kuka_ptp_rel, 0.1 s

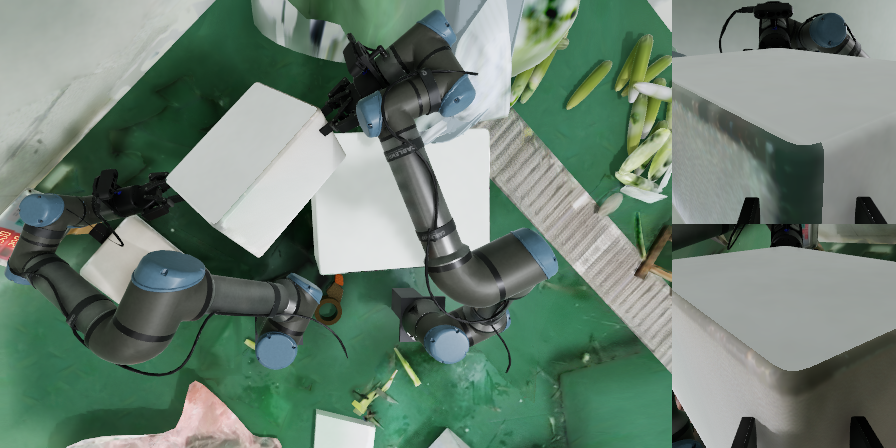R joints -65 -130 -49 -112 148 -66, 606 137 591, -50 71 -49, 77 11 -63, 54. L joints -26 -134 -77 -162 51 149, 446 490 481, 24 -95 19, -79 -7 61, 54. Camera 448 199 1441, -9 -11 -99, 2 -99 11

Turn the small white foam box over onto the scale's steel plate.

R: PTP_REL {A1 0.86, A2 -1.07, A3 0.69, A4 0.93, A5 1.41, A6 4.99}
R: GRIP(44.4)
L: PTP_REL {A1 1.82, A2 -1.71, A3 -1.73, A4 -1.41, A5 -0.66, A6 -1.80}
L: GRIP(43.6)
